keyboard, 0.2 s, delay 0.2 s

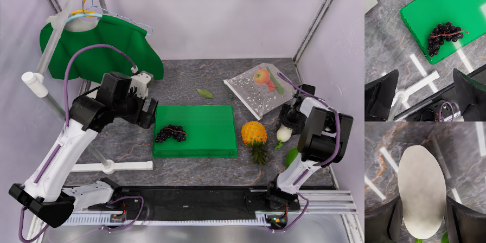R 430 919 480, 12 97 23, 90 0 -43, 55. L -154 659 413, 37 73 57, 85 -2 -52, 84. Camera 942, -3 87 50, 100 3 0

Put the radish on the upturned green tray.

R> a1 r42 s3 k1 q1 x40
